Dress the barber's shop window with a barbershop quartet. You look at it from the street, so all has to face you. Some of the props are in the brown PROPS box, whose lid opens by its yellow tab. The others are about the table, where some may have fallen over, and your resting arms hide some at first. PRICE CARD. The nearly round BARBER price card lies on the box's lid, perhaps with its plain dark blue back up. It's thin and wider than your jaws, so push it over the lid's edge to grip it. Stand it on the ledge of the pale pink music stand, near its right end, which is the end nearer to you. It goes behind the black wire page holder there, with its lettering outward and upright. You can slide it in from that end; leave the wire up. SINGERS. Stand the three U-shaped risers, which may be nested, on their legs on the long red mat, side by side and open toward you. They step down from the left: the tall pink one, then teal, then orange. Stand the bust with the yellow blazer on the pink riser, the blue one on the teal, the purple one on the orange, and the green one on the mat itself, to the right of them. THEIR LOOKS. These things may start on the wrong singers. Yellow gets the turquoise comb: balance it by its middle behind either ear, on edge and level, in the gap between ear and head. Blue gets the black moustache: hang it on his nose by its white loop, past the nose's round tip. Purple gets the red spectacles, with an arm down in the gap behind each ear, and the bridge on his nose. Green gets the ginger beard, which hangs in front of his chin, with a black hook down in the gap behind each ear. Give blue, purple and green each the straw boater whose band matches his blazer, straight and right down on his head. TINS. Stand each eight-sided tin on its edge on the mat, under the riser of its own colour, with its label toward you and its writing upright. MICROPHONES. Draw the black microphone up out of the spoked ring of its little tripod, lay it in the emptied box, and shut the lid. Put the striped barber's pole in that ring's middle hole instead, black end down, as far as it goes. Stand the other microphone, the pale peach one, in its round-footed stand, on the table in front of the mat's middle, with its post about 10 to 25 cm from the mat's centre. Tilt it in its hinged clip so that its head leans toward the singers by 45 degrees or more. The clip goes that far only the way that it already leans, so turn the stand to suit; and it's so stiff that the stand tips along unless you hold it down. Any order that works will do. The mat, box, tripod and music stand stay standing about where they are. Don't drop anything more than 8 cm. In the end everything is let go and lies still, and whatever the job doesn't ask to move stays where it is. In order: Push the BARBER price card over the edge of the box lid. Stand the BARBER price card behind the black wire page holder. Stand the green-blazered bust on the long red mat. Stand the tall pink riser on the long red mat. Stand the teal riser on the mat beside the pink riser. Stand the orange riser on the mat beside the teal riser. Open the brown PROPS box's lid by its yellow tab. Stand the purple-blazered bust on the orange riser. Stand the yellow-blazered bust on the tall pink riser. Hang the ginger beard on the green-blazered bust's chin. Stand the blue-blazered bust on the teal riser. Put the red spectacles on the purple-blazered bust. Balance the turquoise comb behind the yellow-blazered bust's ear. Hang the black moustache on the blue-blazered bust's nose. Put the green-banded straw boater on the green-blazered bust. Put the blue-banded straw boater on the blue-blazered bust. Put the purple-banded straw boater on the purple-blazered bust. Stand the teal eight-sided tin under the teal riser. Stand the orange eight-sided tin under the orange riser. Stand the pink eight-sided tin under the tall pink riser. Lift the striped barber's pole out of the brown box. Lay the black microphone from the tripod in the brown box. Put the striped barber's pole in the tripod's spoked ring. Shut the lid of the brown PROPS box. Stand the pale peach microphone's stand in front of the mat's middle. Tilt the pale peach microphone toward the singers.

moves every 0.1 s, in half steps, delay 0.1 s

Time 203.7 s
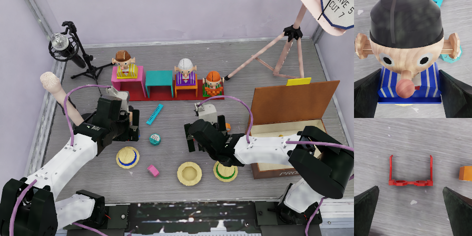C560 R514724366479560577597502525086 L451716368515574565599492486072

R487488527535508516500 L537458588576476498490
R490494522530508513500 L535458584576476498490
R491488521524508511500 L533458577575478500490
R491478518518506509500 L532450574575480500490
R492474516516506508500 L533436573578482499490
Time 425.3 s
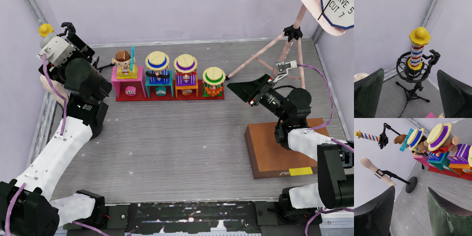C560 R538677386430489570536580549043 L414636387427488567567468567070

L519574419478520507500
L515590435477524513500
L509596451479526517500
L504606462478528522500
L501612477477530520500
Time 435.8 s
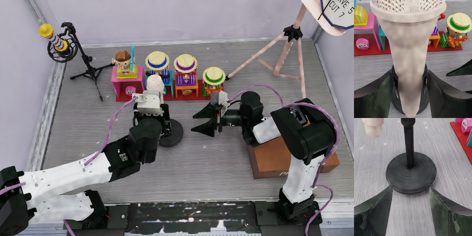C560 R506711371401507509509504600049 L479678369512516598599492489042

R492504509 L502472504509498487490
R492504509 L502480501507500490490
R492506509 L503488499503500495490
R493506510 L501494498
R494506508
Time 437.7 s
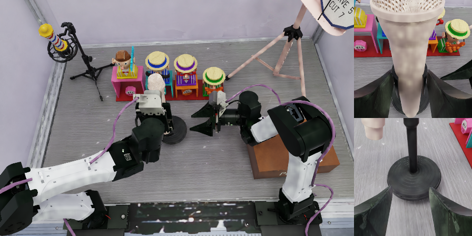C560 R505711373401506508509502600049 L481679370510514598599490491042

L512526501494502508490
L512526501494502508490
L512524501496502507490
L510522499496502507490
L509518501497500505490
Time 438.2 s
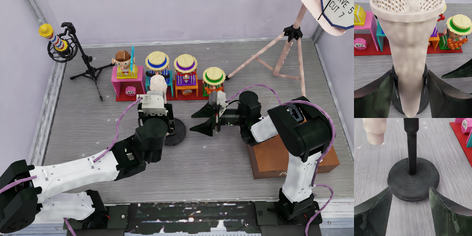C560 R505711373401507508509502600049 L482681370510516598599493491042

L507516500
L507516500
L507514500
L504510501
L503508499
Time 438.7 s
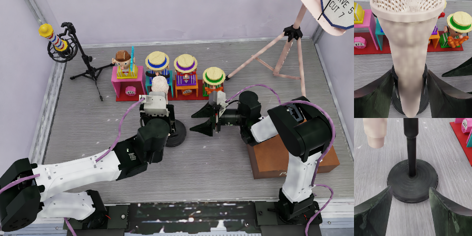C560 R505711373401507508509503600049 L482682370510517598599494491042

L503508499
L502508501
L502508501
L503506499
L503506499
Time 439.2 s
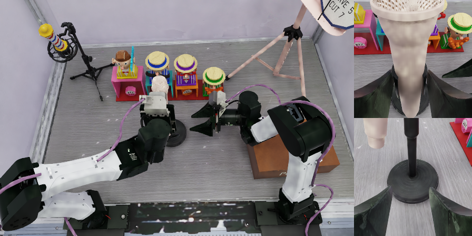C560 R505711373401507508509503600049 L482682371509516598599494492042

L501506498
L501506498
L501506498
L501506498
L501506498
L498506499
L498506499
L498506499
L498506499
L498506499
L498506499
L498506499
L498506499
L498506499499502502533
L498506499499502502533
L499506497499502502531
L494502498
L493500500501498506500
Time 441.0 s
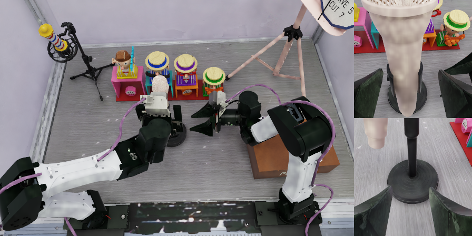C560 R505711373401507508509503600049 L484683370512518598599492489073

L490500501501496506500
L490498501501496506500
R473492511502506504500 L492498502
R447484525504510505500 L492498502
R438480528506512506500 L493496503
R432478522506512506500 L486480478503494499500
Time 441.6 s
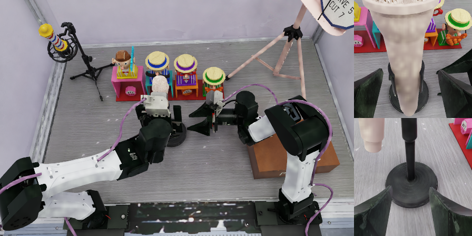C560 R499711374401506509510502600049 L483683370511518598599494490073

R436480517503512507500 L477462456502490497500
R455486513501510506500 L480464458503492495500
R452494511501506506500 L480462455497492498500
R449500512501504506500 L480466458491492503500
R446508509499502502500 L491476467476496510500
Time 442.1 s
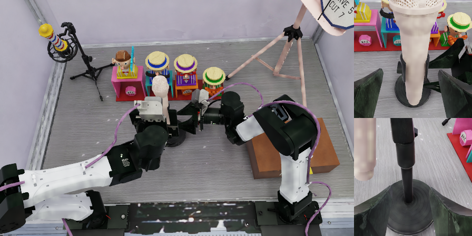C560 R490711376401505513513501599049 L480677363507517598600495493073

R446512502496500499500 L496484478468498512500
R464512493498498499500 L490490493463494516500
R478514490497498498500 L492504494458496520500
R491514489 L491518492464498517500
R494508491 L494516491475500512500
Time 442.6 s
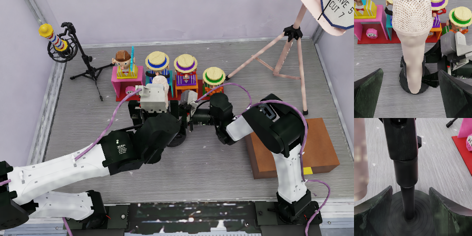C560 R483714376401506511511502599049 L480668361504532595600500496073

R496504495 L497514493484500506500
R496502495 L504504501492500502500
R496502495 L511494505
R496502495 L513490509
R496502495 L515486510499498494500
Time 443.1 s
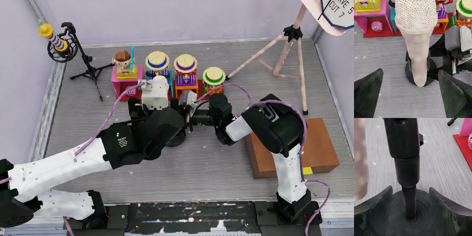C560 R482714375401506511511502599049 L479668361503536593600503496073

R498502496 L515488510
L513494506
L508498506
L507500504
L507500504
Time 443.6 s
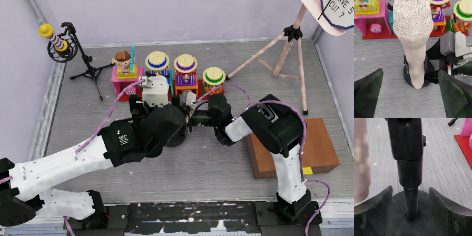C560 R482714375401506511511502599049 L480667361503536593600502496073

L507500504
L508500503
L506502502
L504502501
hold
hold
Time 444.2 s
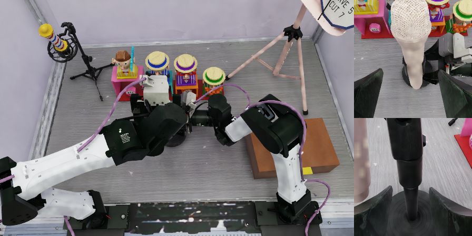C560 R482714375401506511511503599049 L481667362502537593600502497073

hold
hold
R501500498500500500460 L500500500500500500460
R501500498500500500460 L500500500500500500460
R501500498500500500461 L500500500500500500460
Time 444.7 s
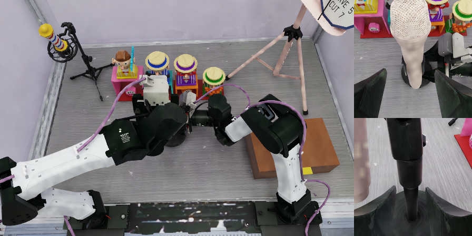C560 R482714375401506512512503599016 L481667362503537593600501497035

R501500498500498500485 L500500500500500500478
R501500498500498500485 L500500500500500500482
R501500498500498500485 L500500500500500500492
hold
hold
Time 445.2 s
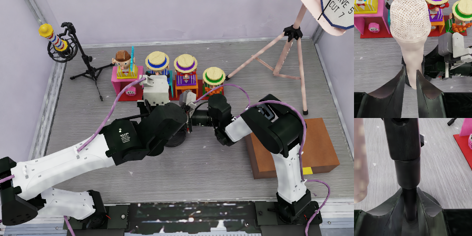C560 R482714375401506512512503599016 L481667362503537593600501497014

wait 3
R501502498
R498504499
R498504499 L501502506
R499506497498500499490 L503504514500498500500
R500506500 L504506522
R500506500 L508506524502498501500
R500506500 L512500529
R500506500 L512498532501502498500
R500506500 L510492538494502498500
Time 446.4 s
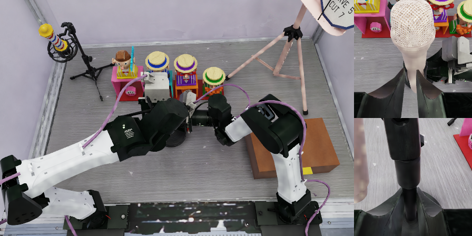C560 R482714375401506511512503599016 L480669366499539592600502500014

R500506500 L511486541485504497500
R500506500 L511486541479504498500
R498506496 L502494540474504502500
R497508493 L498504539472502505500
R496508488504494498490 L495506540472502505500
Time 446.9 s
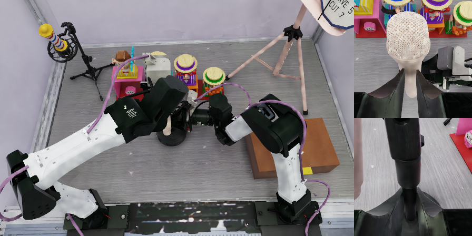C560 R483714377401506515515506599016 L483666373502549587600499498014

R496510485505492496490 L494510544475500505500
R495510482508490496490 L493514546475498505500
R495510479508490496490 L491518549475498505500
R495510479508488496490 L493522550474498507500
R495512479508488496490 L492528552474498507500
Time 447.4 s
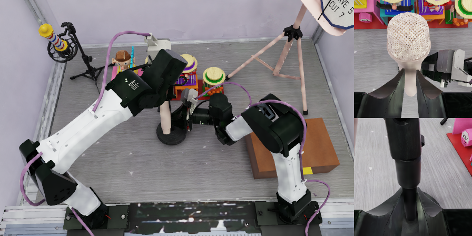C560 R483713378402506517517507598016 L483666379504565576600498497014

R495512479508488496490 L491532549474500509500
R495510479508488496490 L491536549474500509500
R495512479508488496490 L490542547472500510500
R495510479508488496490 L491544542474500509500
R495510479508488496490 L492546538476500510500
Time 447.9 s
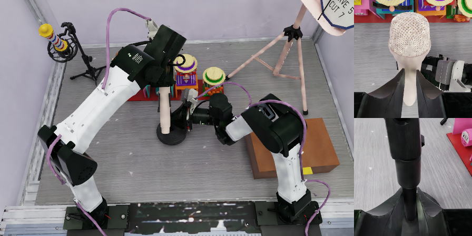C560 R483713378402506517517507598016 L484667386504575566600497498014

R495512479508488496490 L490544529482502509500
R495512479508488496490 L491546525482502512500
R495512479508488496490 L489548527482502512500
R495510479508488496490 L489550527484502513500
R495510479508488496490 L490552529482502512500
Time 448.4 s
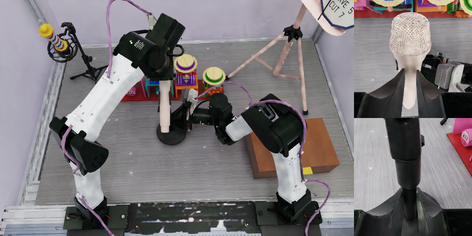C560 R483713378402506517517507598016 L484668389504581558600496498014

R495512479508488496490 L491554528482502512500
R495510479508488496490 L491554525482502512500
R495510479508488496490 L491552521485502512500
R495510479508488496490 L490550515488502514500
R495510479508490496490 L489546512489502512500
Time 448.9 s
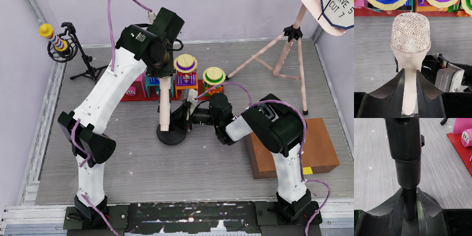C560 R483713378401506516516506598016 L483669391505584554600495499014

R495510482505490496490 L491546513491502513500
R496508485504492498490 L493544514492502512500
R494508487 L495542518495502511500
R496506488 L497540519495502511500
R495506489 L497540519496502509500
